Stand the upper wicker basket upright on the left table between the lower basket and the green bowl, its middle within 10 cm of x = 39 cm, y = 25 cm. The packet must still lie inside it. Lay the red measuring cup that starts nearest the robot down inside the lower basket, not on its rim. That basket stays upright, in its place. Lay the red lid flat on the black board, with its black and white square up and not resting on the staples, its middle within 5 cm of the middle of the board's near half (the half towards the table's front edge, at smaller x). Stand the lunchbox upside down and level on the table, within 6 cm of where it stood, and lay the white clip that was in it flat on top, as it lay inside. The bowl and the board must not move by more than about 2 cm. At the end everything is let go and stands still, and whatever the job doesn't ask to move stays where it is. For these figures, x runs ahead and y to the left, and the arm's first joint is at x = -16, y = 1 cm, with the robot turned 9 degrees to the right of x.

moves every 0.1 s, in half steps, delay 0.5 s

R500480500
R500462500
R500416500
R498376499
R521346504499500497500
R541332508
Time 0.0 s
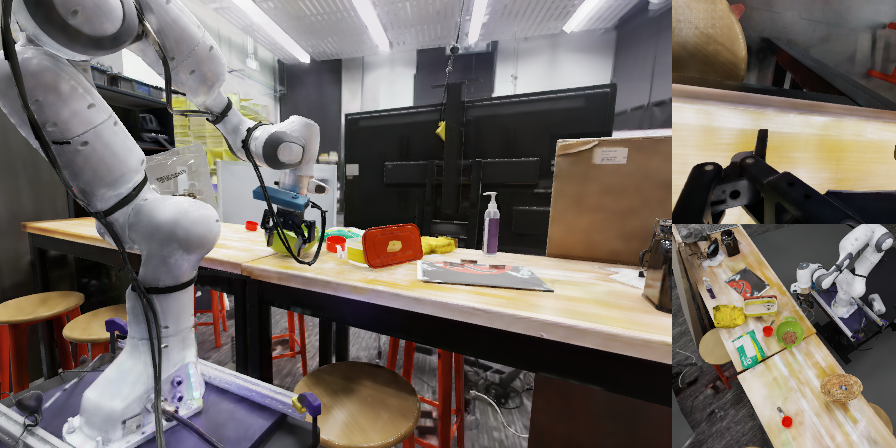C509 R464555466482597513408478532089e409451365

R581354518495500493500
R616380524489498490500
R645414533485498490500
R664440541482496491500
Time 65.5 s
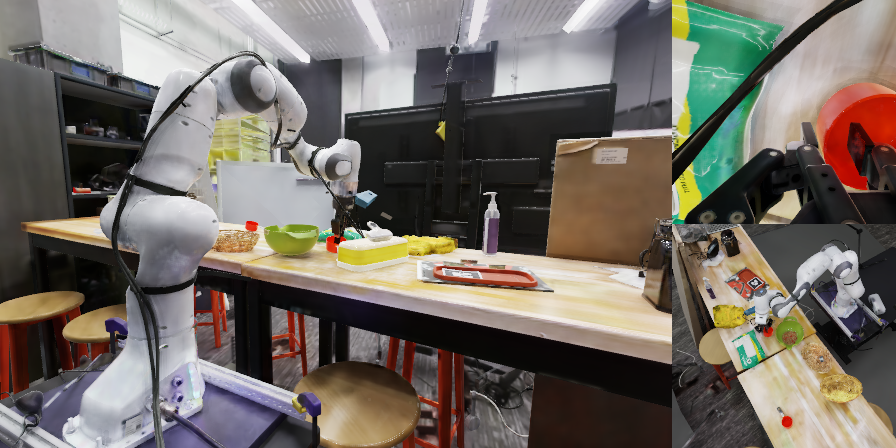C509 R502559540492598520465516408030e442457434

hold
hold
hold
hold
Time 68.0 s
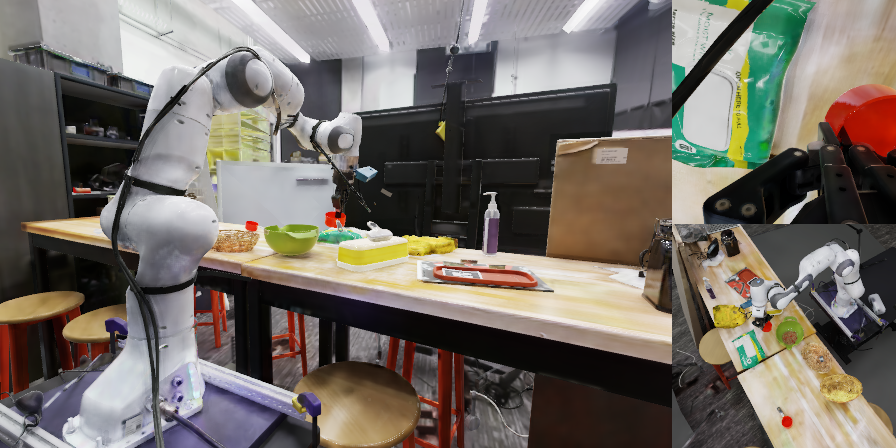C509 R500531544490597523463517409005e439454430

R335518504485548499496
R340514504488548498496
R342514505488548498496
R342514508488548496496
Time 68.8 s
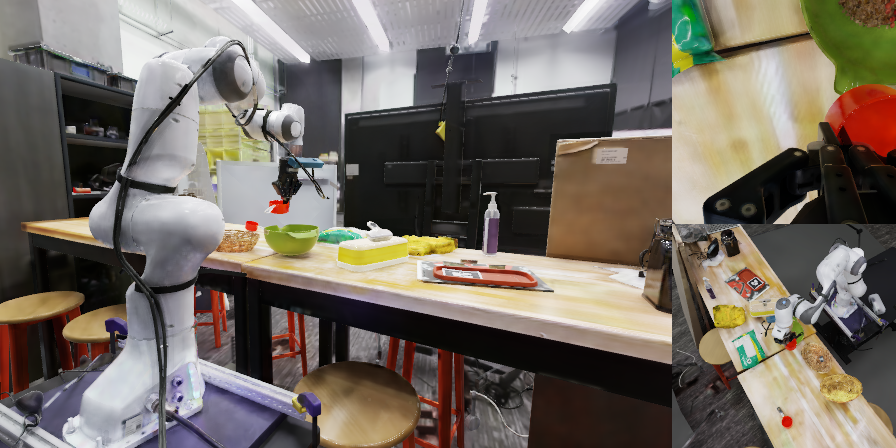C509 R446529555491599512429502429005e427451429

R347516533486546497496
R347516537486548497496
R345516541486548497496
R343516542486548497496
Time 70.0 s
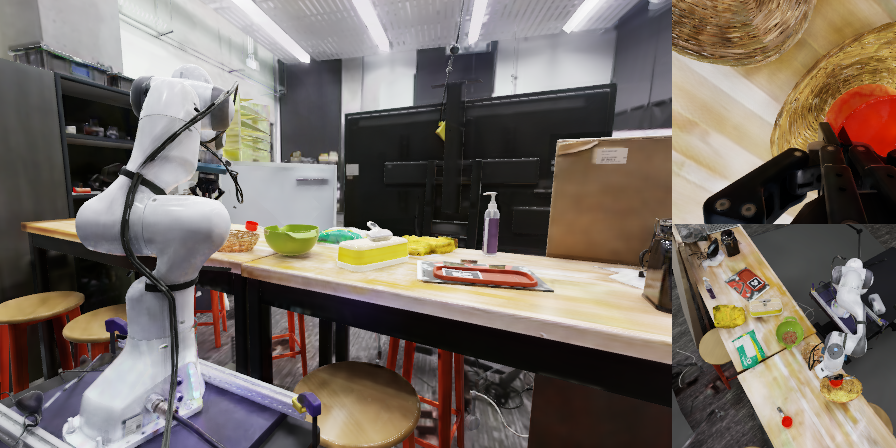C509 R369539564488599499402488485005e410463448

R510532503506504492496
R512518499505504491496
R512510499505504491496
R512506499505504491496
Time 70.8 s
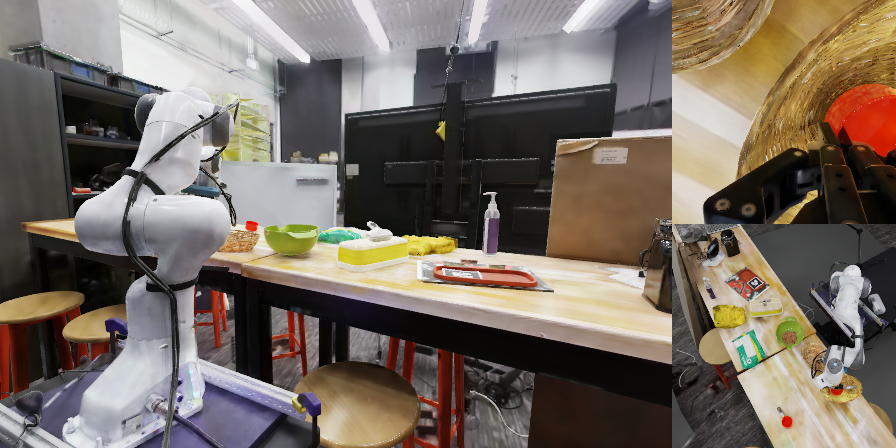C509 R367556567487599496401487489005e408469455

R503498495
R501494494
R502494496
R502496496
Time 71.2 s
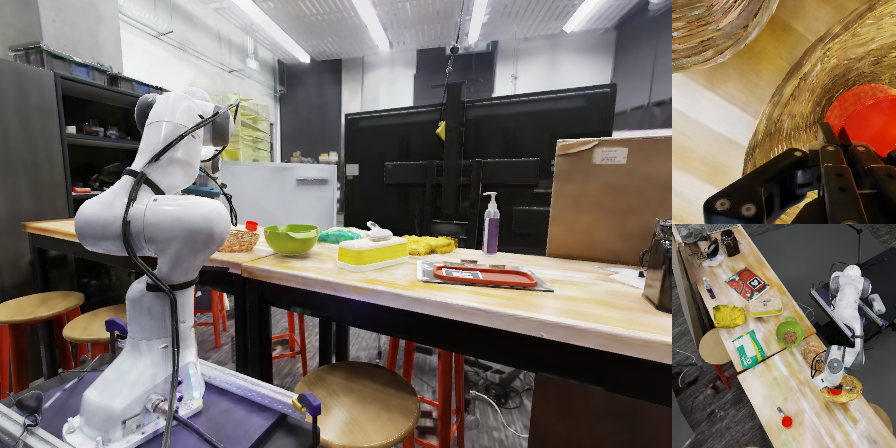C509 R368557567490599498401490490005e408469455

hold
hold
hold
hold
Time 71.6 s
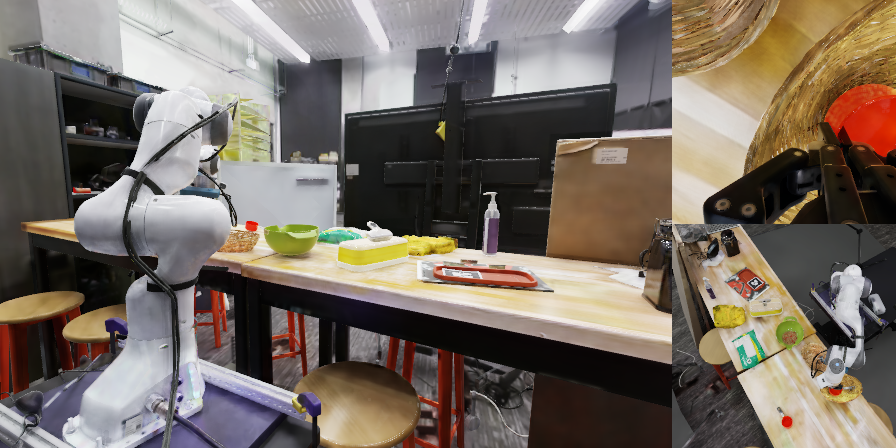C509 R368557567491600499401491491005e407469454

hold
hold
hold
hold
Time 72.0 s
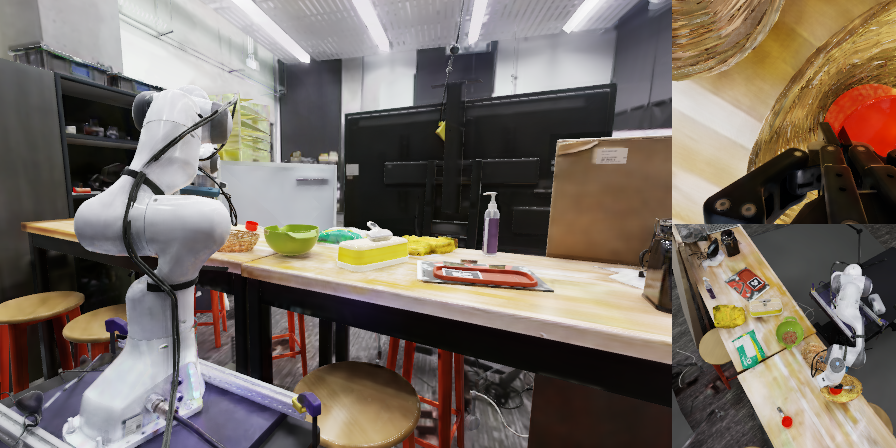C509 R368557566492600499401491491005e407468453

hold
R498482504499500502540
R498464504499500502540
R499420497499500502540
R501384489499500502540
R511366458496500500540
R517364432496500500540
R520390418493500501540
R521416412493500501539
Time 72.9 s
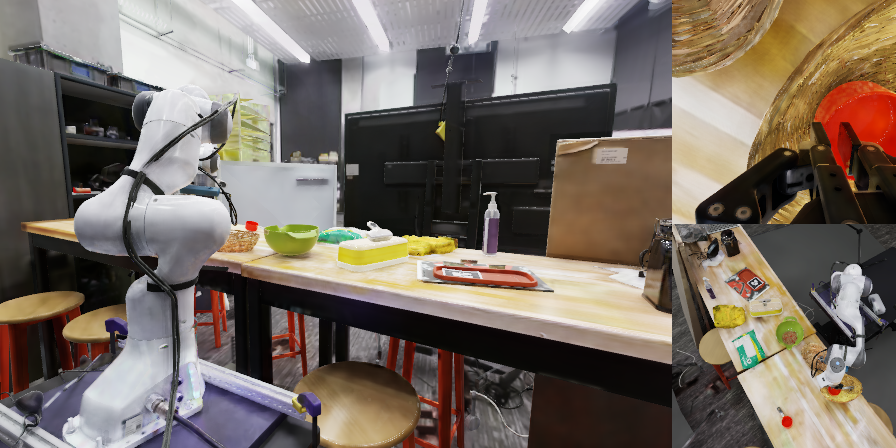C509 R368554568491600500401491491024e408467452

R518448422492502503530
R515470433492502503521
R511488449491502504512
R506498463491500504500
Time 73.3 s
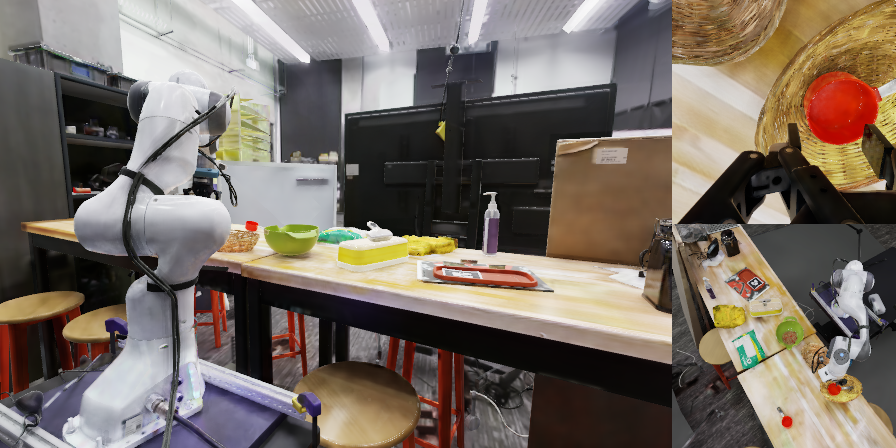C509 R370534563492600502401492490059e409462446

R503502472491500504500
R499502479494500503500
R499500481494500503500
R498498483494500503500
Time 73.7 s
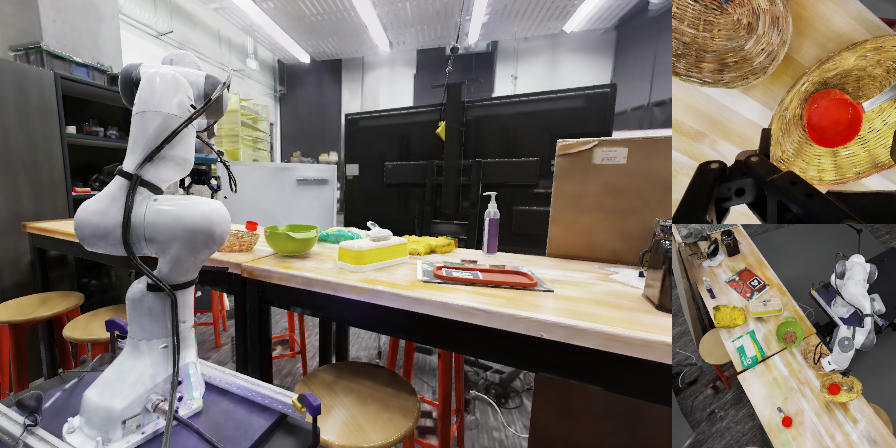C509 R372527556493600502401493490089e410456439

R499496484494500503500
R501496489
R501496494
hold
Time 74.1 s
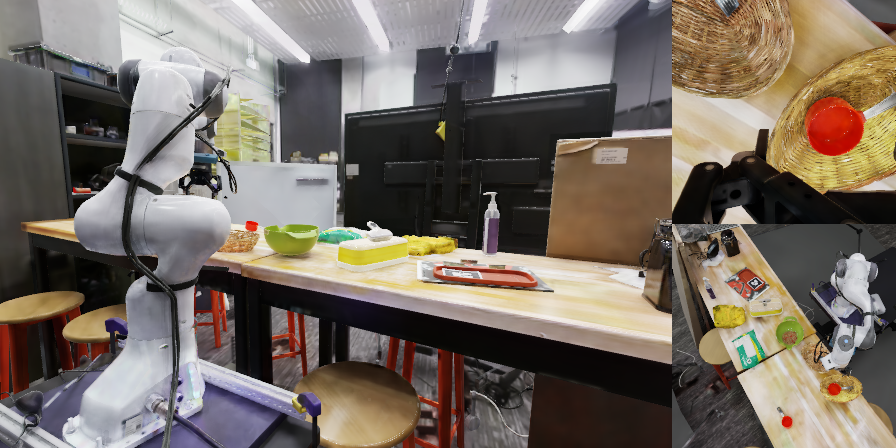C509 R372528554492600501401493491088e410455437

hold
hold
hold
hold
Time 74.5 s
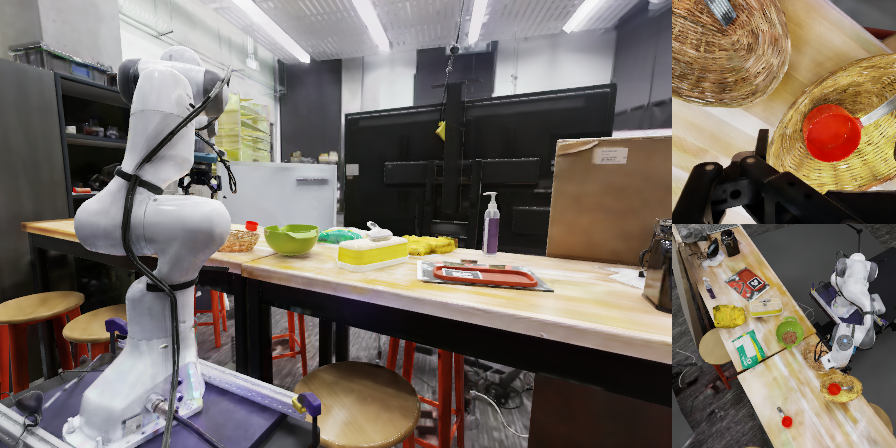C509 R373527553491600499401491492088e411455437

hold
hold
hold
hold
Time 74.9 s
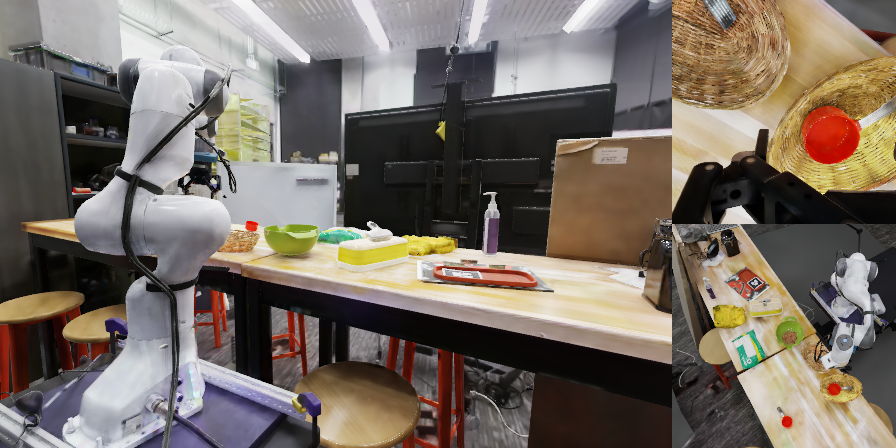C509 R372527552491600499401491491088e411455437

hold
hold
hold
hold
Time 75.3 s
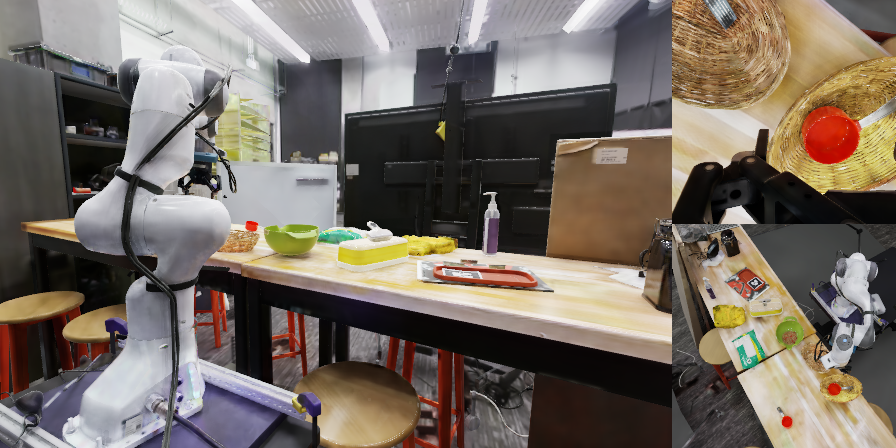C509 R373527552491600499401491491088e411455437

hold
hold
hold
hold
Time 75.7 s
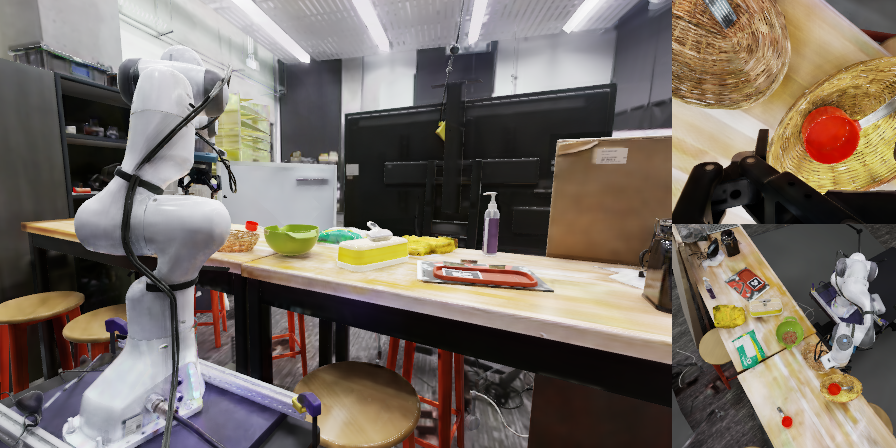C509 R373527552491600499401491491088e411455437

hold
hold
hold
hold
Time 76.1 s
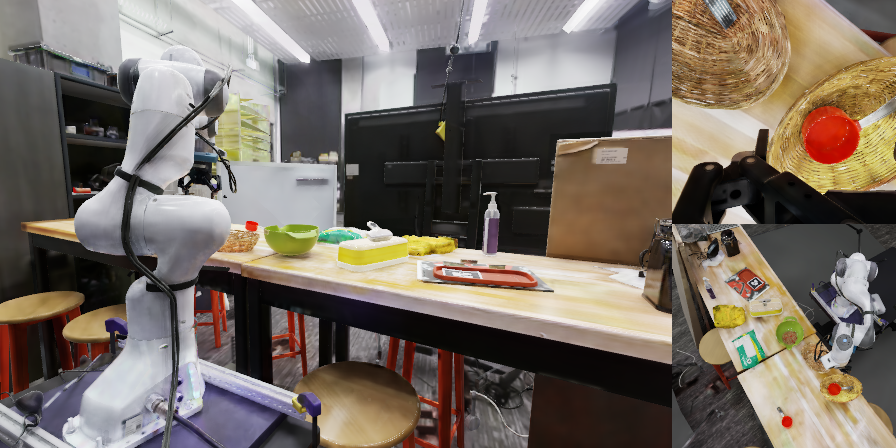C509 R373527552491600499401491491088e411455437

done
